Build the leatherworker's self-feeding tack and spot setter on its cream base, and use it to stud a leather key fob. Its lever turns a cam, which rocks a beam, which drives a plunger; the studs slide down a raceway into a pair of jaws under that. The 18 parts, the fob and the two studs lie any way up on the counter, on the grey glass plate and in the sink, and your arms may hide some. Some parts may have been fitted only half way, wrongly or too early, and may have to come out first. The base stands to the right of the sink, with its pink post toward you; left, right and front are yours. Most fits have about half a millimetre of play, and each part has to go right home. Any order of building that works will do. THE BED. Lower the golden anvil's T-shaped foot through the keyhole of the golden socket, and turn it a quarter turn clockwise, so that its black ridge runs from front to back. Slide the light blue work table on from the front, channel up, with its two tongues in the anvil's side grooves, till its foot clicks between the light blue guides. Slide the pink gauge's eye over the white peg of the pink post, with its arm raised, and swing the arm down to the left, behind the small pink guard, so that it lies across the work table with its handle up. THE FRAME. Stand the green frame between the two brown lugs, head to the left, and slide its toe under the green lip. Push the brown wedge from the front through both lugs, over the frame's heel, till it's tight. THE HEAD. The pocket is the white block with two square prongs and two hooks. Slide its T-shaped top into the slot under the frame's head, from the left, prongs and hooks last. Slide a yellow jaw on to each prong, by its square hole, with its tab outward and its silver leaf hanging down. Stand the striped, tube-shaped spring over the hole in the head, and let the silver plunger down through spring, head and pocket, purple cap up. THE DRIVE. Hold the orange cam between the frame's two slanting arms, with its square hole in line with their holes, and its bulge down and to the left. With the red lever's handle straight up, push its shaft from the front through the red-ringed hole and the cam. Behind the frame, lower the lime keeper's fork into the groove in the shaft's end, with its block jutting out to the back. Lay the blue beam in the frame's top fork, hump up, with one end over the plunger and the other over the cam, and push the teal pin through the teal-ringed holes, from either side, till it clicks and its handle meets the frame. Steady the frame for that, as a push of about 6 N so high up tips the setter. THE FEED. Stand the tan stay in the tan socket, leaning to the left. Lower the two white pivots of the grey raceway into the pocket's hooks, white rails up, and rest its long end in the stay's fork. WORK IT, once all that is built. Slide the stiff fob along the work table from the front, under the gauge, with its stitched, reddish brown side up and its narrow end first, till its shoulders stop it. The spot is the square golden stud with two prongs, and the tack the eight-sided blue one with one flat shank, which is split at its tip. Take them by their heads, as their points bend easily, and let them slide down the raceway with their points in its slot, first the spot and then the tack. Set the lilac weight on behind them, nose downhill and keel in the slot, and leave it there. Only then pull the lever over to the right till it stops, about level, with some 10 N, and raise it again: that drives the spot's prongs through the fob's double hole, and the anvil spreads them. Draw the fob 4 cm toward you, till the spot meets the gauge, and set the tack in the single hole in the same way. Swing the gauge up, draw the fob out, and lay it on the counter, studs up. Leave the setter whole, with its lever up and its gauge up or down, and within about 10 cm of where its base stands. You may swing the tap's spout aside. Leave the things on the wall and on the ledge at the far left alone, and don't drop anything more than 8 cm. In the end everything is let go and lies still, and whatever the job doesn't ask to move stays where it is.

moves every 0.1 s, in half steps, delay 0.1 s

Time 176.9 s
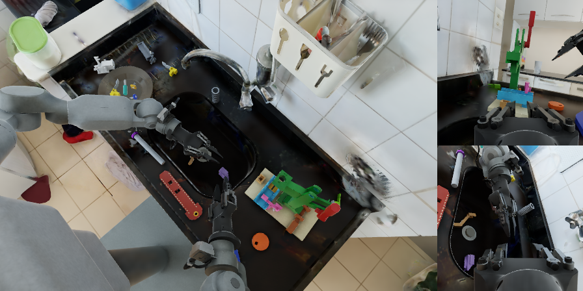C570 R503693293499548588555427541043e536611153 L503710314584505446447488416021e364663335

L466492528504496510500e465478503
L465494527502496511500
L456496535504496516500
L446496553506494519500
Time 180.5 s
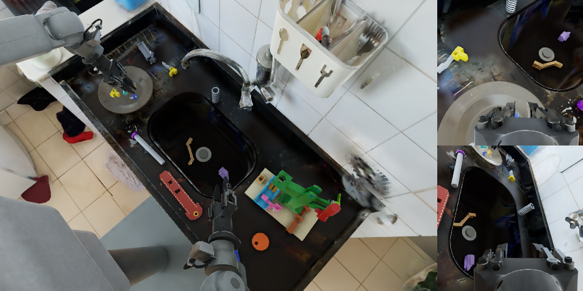C570 R503693293499548588555427541043e536611153 L422716384547587482494482402022e331621337

L468504533504496510500
L468500533504496510500
L455500539504494516500
L447498552506492519500
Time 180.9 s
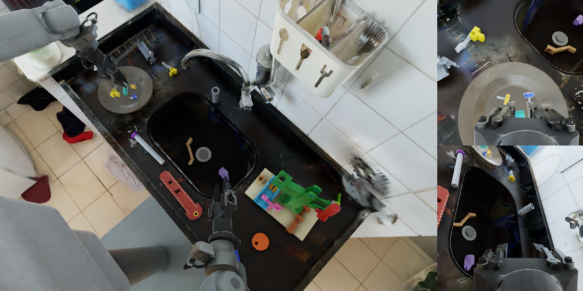C570 R503693293499548588555427541043e536611153 L413717391538592486500485401022e332621337

L468498536504496513500
L468498533502496511500
L457498542504494516500
L446498553506492519500
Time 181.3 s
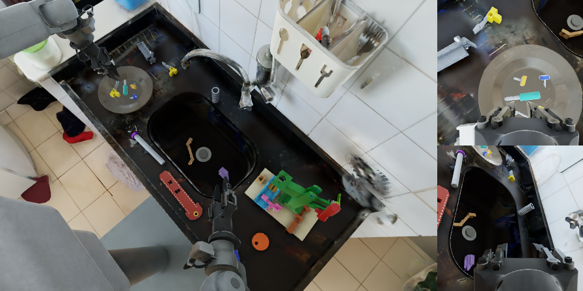C570 R503693293499548588555427541043e536611153 L404717399527596490504488401022e333622339

L469496534504494510500
L466498531504494510500
L455498542504494516500
L449498548505492517500
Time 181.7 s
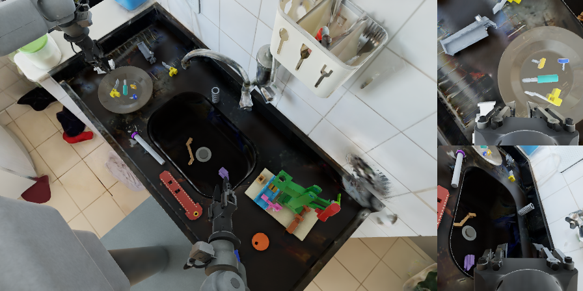C570 R503693293499548588555427541043e536611153 L395717407517598494509492401022e335623340

L469498534504494510500
L472498526503496509500
L475498526504496510500
L475498526503496509500
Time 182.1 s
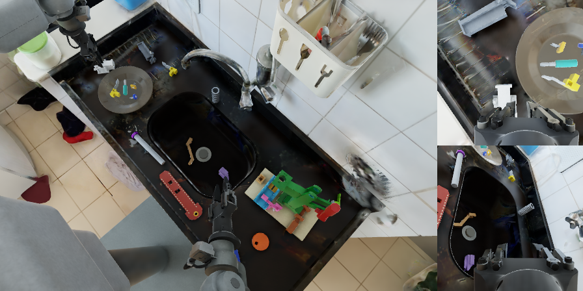C570 R503693293499548588555427541043e536611153 L387717414509600497513496401022e338625341

L482498519501498507500
L485498516503498506500
L490498512
L490498512501498504500
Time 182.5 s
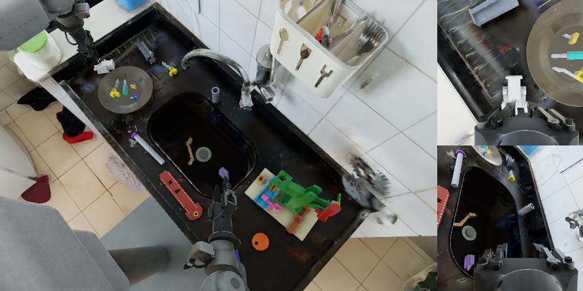C570 R503693293499548588555427541043e536611153 L383717417504600499515498401022e340625342

L490498512
L494498511500498503500
L490500512501498504500
L497500508
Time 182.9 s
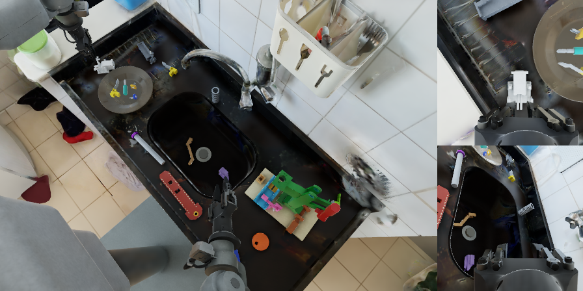C570 R503693293499548588555427541043e536611153 L380717420501600499516499401022e341626343

L501498501e500488503
Le500488503
L499496501
hold
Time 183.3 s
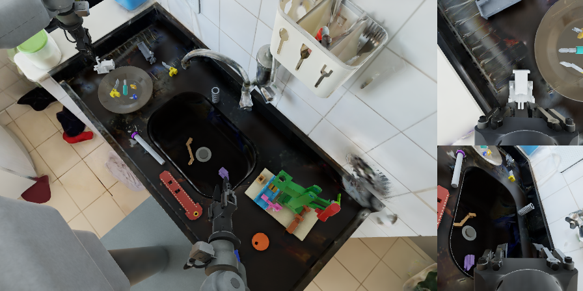C570 R503693293499548588555427541043e536611153 L380717420500600499516499401022e342625344

hold
hold
hold
hold
L500500500500500500540
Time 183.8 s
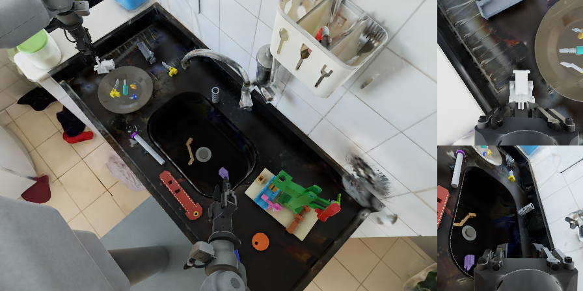C570 R503693293499548588555427541043e536611153 L380717420500600499516499401022e342625344

L500500500500500500540
L500500500500500500531
L500500500500500500512
hold
